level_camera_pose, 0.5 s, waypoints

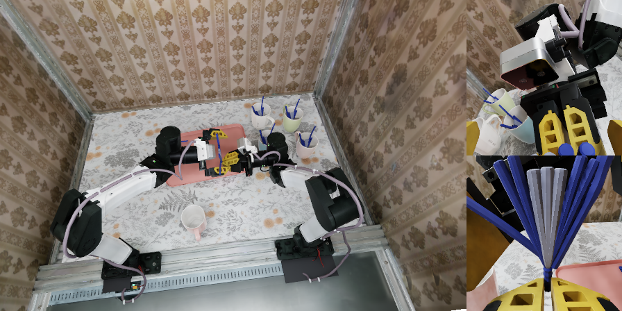R -41 748 448, -100 4 -8, -8 1 100, 3. L -37 695 455, 98 15 16, 9 40 -91, 93. Camera 961, -2 84 54, 100 2 0
R490687362400504492492501600003 L491674364598515516509540409093

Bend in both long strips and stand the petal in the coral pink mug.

R490687362400504491492501600000 L486663363591540511508508401084
